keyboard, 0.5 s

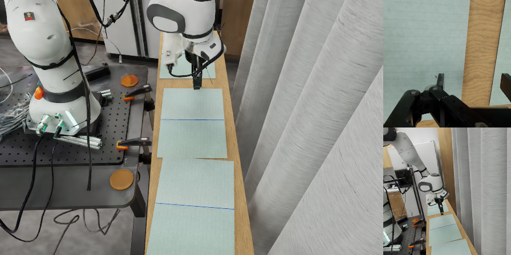R 16 676 743, -1 99 16, -4 -16 99, 73. Camera 748, 0 79 62, 100 0 0

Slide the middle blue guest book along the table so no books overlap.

> s51 k9 z5
